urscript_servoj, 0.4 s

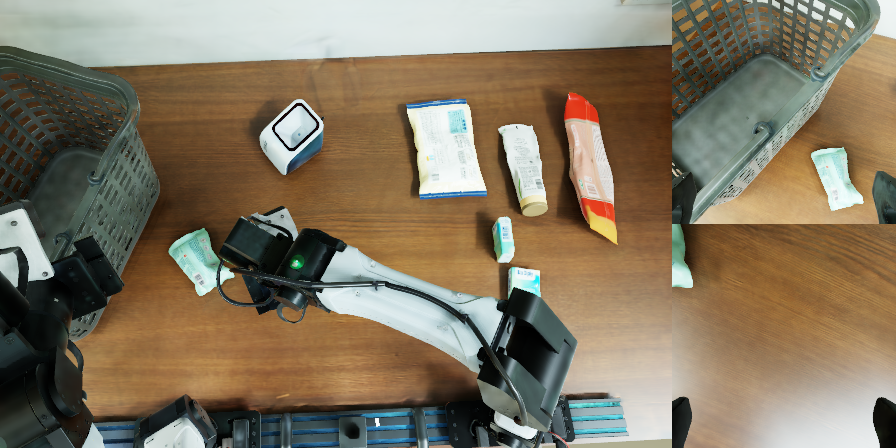R joints 59 107 87 -55 11 35, 236 91 141, 29 13 -95, 40 -92 -1, 90. L joints 28 49 80 -69 6 4, 199 339 375, 73 29 -62, 37 -93 0, 89. Camera 15 30 919, 36 -2 -93, -5 -100 0
servoj([1.0348, 1.8689, 1.5248, -0.9662, 0.1921, 0.6152]) # right
rq_move(16) # right
servoj([0.4920, 0.8537, 1.3958, -1.2080, 0.0991, 0.0758]) # left
rq_move(19) # left

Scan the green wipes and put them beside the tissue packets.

servoj([1.1111, 2.1310, 1.8453, -0.9923, 0.2332, 0.6055]) # right
rq_move(18) # left
